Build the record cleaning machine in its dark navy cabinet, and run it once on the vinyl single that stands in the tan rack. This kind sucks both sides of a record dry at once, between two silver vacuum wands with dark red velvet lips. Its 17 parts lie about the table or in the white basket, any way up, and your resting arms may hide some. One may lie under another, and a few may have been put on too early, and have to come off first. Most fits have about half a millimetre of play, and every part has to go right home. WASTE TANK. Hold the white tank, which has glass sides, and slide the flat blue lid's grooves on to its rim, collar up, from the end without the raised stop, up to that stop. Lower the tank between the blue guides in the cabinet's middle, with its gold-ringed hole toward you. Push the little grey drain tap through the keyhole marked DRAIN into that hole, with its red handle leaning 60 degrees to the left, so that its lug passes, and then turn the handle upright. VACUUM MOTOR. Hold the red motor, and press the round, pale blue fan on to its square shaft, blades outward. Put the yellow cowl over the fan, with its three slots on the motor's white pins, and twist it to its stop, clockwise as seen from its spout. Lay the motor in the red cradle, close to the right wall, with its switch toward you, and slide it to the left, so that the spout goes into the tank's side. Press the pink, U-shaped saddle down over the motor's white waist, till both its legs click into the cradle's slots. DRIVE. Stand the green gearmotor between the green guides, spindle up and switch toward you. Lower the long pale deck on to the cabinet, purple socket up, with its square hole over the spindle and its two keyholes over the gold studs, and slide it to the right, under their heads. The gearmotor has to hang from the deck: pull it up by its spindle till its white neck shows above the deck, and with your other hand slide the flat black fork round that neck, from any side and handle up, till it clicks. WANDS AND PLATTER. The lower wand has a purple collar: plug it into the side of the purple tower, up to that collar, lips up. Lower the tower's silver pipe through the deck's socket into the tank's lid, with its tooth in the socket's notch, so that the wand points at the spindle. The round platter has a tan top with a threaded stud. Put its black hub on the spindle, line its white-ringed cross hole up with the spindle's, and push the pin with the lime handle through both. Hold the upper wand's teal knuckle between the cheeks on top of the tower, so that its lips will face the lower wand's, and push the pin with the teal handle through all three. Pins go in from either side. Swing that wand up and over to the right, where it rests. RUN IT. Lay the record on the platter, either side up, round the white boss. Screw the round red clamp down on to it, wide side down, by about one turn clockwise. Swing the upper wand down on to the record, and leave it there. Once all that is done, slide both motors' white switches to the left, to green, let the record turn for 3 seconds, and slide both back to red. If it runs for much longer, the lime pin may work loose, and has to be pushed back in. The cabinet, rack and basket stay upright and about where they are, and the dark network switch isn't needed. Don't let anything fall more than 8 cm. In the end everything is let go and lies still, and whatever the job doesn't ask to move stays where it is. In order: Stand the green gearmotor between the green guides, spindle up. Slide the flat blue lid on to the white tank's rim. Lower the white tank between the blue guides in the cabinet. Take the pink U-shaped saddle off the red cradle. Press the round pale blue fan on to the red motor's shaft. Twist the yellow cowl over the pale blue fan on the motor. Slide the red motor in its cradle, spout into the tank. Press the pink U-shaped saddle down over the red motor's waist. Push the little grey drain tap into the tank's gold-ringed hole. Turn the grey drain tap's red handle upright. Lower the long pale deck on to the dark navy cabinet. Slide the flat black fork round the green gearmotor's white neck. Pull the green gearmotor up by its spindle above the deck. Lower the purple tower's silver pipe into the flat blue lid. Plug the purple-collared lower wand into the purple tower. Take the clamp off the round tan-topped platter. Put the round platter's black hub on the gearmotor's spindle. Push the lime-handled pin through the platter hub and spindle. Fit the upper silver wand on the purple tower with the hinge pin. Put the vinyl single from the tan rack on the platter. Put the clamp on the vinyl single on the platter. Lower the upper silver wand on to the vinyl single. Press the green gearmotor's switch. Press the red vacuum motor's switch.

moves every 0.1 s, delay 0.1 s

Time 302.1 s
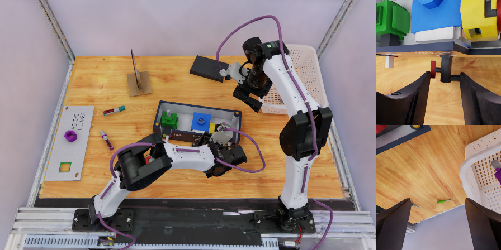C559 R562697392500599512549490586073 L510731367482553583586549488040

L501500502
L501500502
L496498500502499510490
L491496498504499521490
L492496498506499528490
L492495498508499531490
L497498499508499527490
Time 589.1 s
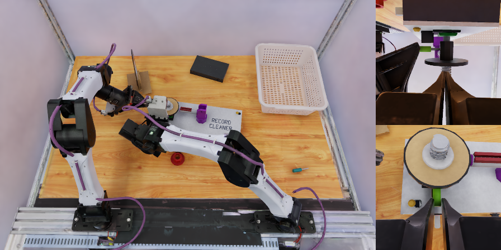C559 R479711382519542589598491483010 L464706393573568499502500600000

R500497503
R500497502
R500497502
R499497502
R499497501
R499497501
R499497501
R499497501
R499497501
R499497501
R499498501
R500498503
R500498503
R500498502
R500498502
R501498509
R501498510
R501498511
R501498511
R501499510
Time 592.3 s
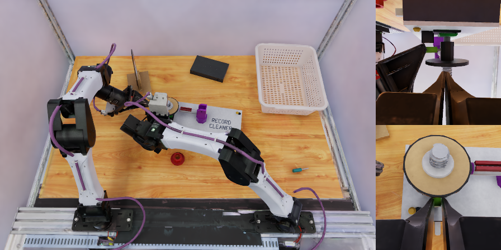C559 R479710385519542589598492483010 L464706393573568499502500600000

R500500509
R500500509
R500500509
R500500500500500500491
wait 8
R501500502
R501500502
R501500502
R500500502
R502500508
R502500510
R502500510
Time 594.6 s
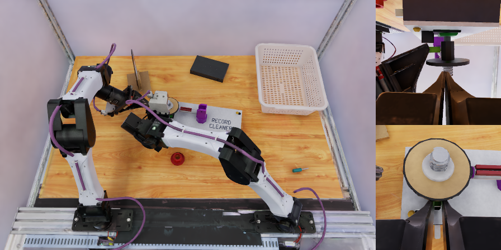C559 R479710386519543588598491483010 L464706393573568499502500600000

R501500509
R501500510
R501500510
R501500510
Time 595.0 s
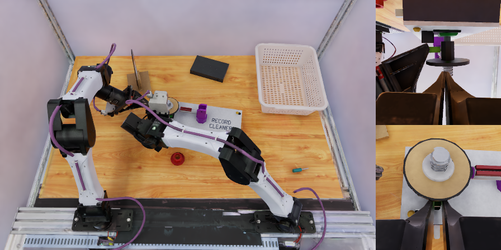C559 R479710386519543588598490484010 L464706393573568499502500600000

R501500509
R501500509501501502491
R501500509502502502491
R501500509502502503491
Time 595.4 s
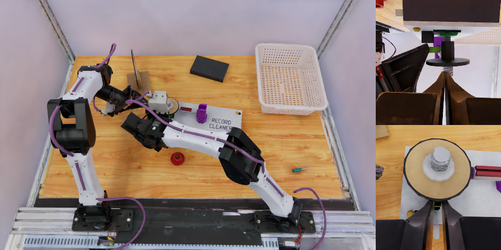C559 R479710386519543588598489484010 L464706393573568499502500600000

R501500509502502503491
R500500500500500500491
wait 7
R500500501500500500514
R500500501500500500513
R500500501500500500512
hold
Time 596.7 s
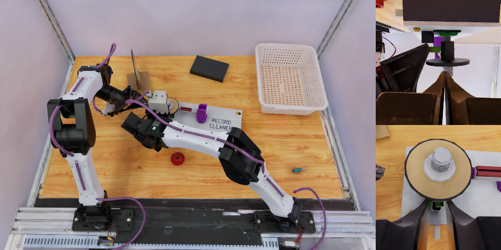C559 R479710386518543589598490485021 L464706393573568499502500600000

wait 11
R501500497
R501500494
R501499491
R501500491
R500499488
R499498486
R498498485
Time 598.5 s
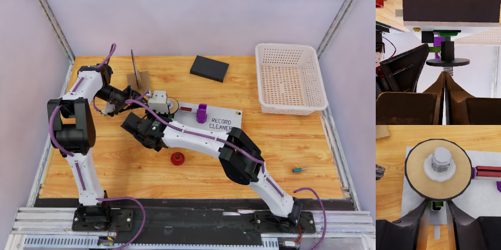C559 R479710386518543588598490485021 L464706393573568499502500600000

R497498486
R497499486
R497501487
R496502488
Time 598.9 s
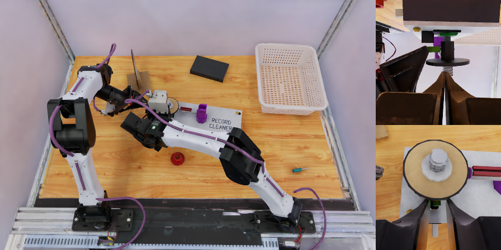C559 R480709386519543588598489484021 L464706393573568499502500600000

R495502488
R495502488
R496503489
R496503490
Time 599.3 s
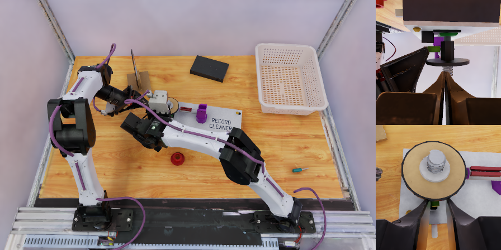C559 R480708385520541589598489482021 L464706393573568499502500600000

R497504492
R499505494
R500505496
R500504497
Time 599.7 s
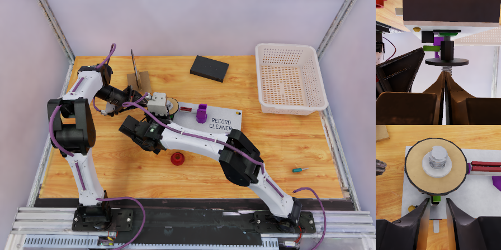C559 R479708384520541589598490483021 L464706393573568499502500600000

R500504498
R500504498
R499504498
R499503498
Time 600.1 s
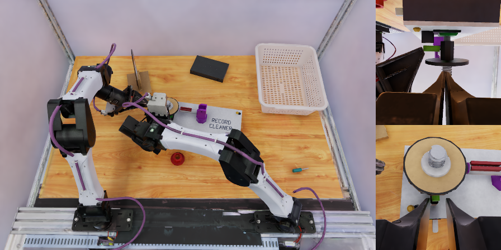C559 R479708384520541589598489483021 L464706393573568499502500600000

R499503498
R500503499
R500502499
R501502499
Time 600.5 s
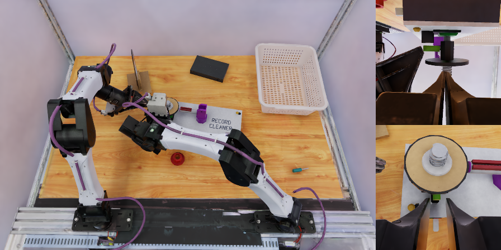C559 R479709383520542589598490483021 L464706393573568499502500600000

hold
hold
hold
R499498501
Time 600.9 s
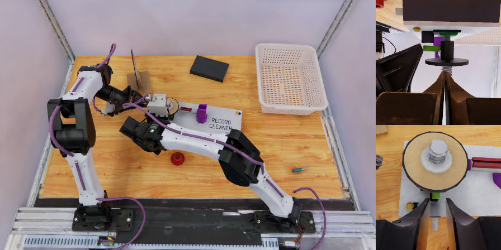C559 R479710383520543588598489484021 L464706393573568499502500600000

R499498501
R499498501
R499498501
R499498501501500501479
R499498501501500501479
R499498501501500501486
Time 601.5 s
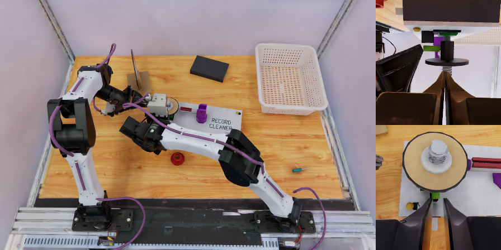C559 R479710383520543588598489484007 L464706393573568499502500600000

hold
hold
hold
hold
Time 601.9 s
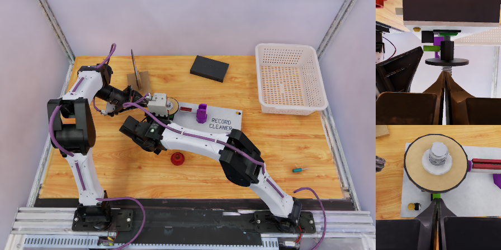C559 R479709383519542589598490484000 L464706393573568499502500600000

hold
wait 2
R501501499
R501501498
R501502497
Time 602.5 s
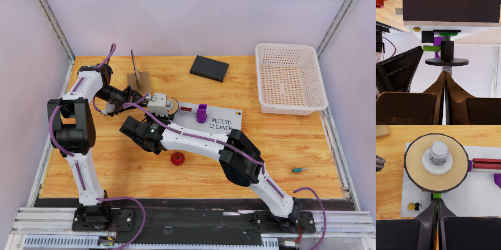C559 R479709383519542589598490484000 L464706393573568499502500600000

R500502497
R500501498
R500501500
R501500503
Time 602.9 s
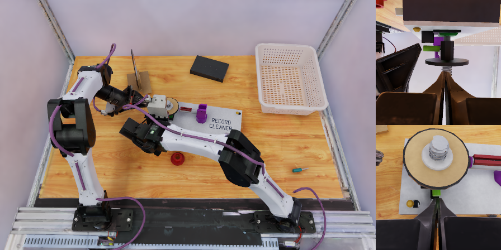C559 R479710382519543588598489484000 L464706393573568499502500600000

R502499505
R502499506
R503499507
R503499508
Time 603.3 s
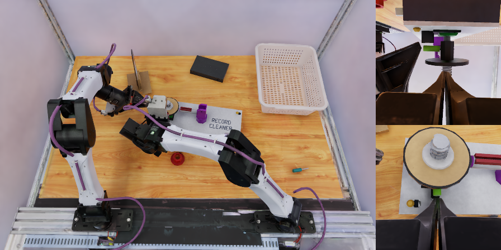C559 R479711382519542589598489485000 L464706393573568499502500600000

R504499508
R503498507
R504499506
R504499506
